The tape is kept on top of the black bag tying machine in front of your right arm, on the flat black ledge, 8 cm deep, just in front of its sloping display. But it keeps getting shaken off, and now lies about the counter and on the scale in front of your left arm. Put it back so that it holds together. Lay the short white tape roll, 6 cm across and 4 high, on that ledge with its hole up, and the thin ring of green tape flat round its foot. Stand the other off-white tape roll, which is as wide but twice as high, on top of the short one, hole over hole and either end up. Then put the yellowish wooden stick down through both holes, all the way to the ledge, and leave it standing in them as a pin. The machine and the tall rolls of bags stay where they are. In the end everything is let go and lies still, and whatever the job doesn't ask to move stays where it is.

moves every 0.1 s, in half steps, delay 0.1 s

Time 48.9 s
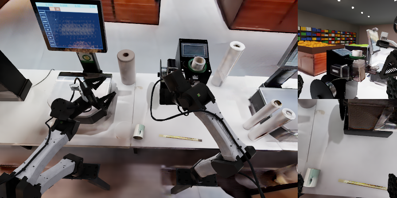C557 R534659362498579561600499504093 L468637360579468553554496416093

R459600490468514494500
R457600492468514496500
R451600491466512498500
R448598493466512500500
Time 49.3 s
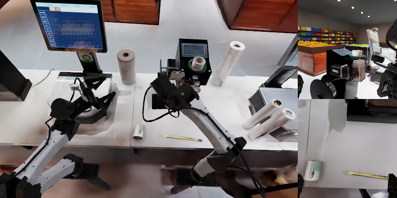C557 R527671361502586551600497501093 L468637360579468553554496416093

R443598491466510500500
R443600489464510500500
R445600487464510500500
R447602487462510500500
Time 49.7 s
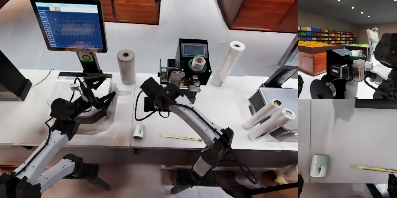C557 R520681361502590543600498499093 L468637360579468553554496416093

R447602485462510498500
R447602483462508498500
R447600481464508498500
R447594481466508500500
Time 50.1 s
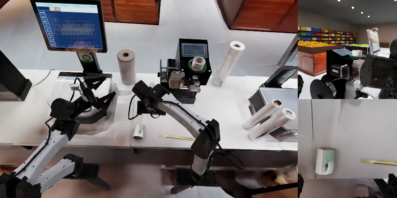C557 R511694361503595531600498498093 L468637360579468553554496416093

R447590483468510500500
R449592483468510500500
R449590483468510500500
R465564484474508499500
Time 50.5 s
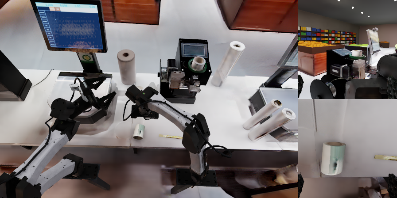C557 R504707361503598520600498497093 L468637360579468553554496416093

R469560486474508499500
R475556483474508499500
R475562483472510500500
R485554483474508497500
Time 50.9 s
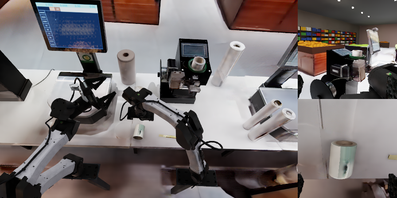C557 R498714361500599513600500496093 L468637360579468553554496416093

R493550482474508495500
R497542484476508495500
R499542484476508495500
R503544484476508495500
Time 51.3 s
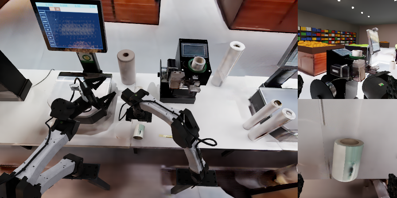C557 R495721360499600507600501496093 L468637360579468553554496416093

R505542484476508495500
R505542484478508495500
R509544485476508493500
R511544485475508491500
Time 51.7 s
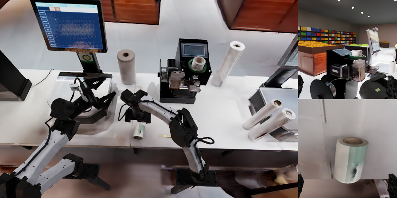C557 R494723360498600504600502496093 L468637360579468553554496416093

R513540485477508491500
R515532487479508491500
R515522489484508493500
R516522491484508493500
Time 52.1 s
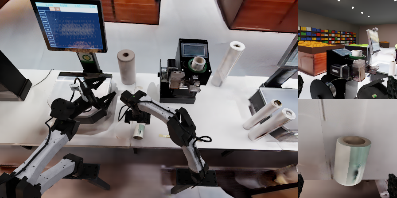C557 R493726359499600501600501496093 L468637360579468553554496416093

R516522491484508493500
R517522489484508493500
R517520489483508491500
R515512485488506493500
R513504485492504494500
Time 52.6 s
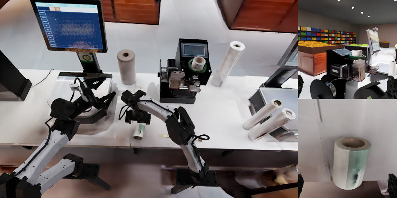C557 R494729360500600497600500493093 L468637360579468553554496416093

R509498487494502496500
R508498492
R506498496
hold
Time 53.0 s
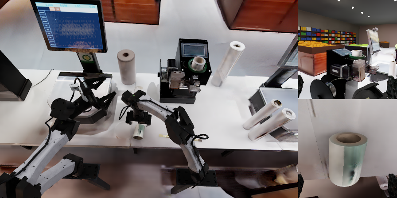C557 R495729358501600493600498492093 L468637360579468553554496416093

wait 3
R500522500502502500500
R500544496
R500564494
R496570496
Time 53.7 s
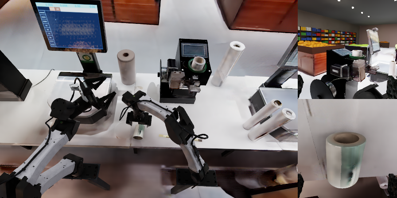C557 R496732357502600492600497491093 L468637360579468553554496416093

R490556503
R486554503
R490552501
R492550496
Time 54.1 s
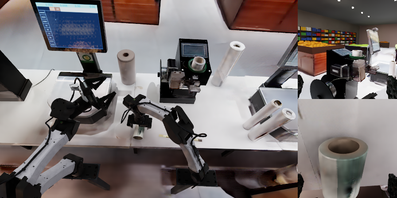C557 R496738357502600493599497490093 L468637360579468553554496416093

R494546496
R492540496
R494538496
R494540494
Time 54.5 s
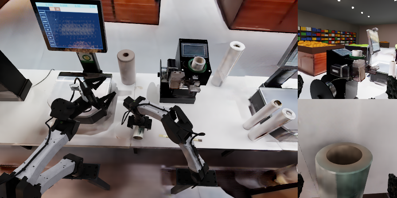C557 R496741357502600493599498490093 L468637360579468553554496416093

R498540494
R498540494
R498534494
R496528492
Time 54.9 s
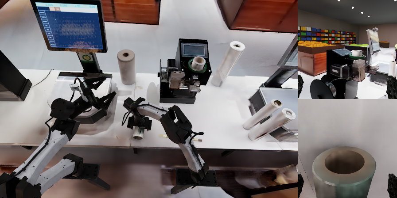C557 R496744358502600494599498490093 L468637360579468553554496416093

R496524492
R498522492
R498522492
R500522492
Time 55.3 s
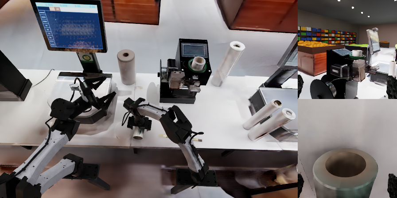C557 R496745358501600494599498489093 L468637360579468553554496416093

R498518492
R496512494
R494504496
R496500498
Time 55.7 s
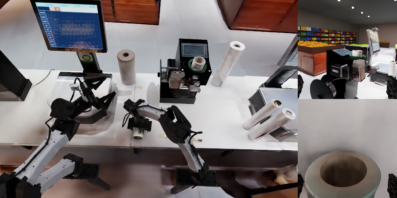C557 R496747357502600494599498490093 L468637360579468553554496416093

hold
hold
hold
R502500500500502500460
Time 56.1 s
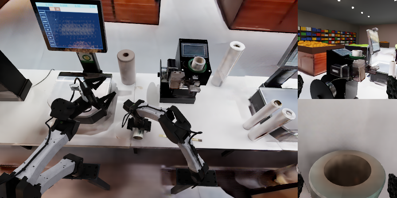C557 R495747357501600494600498490093 L468637360579468553554496416093

R502500500500502500460
R502500500500502500465
R500498500500500500480
R500498500500500500480
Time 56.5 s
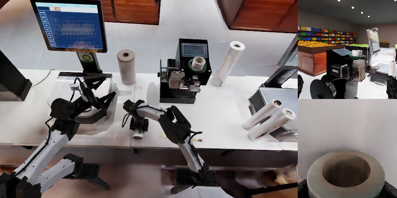C557 R495748357501600494599498490060 L468637360579468553554496416093

R500498500500500500480
R500476500
R500452500
R510412501506500500490
R518372503514500499490
R533334508530498502490
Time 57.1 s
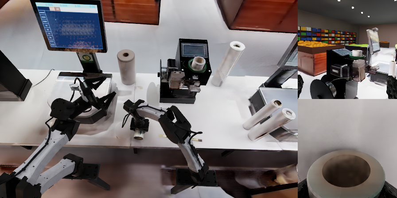C557 R497746355503600492599496490060 L468637360579468553554496416093

R525352515532498504490
R539352514540496502490
R560368507542496494490
R578364502547496487490
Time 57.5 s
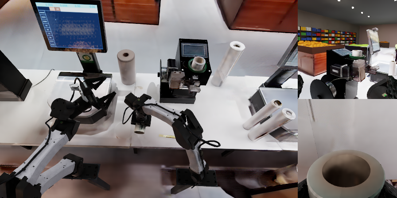C557 R498727357498600505599503490060 L468637360579468553554496416093

R581346507553496489490
R579334514560496493490
R581338515560496491490
R585344513559496489490
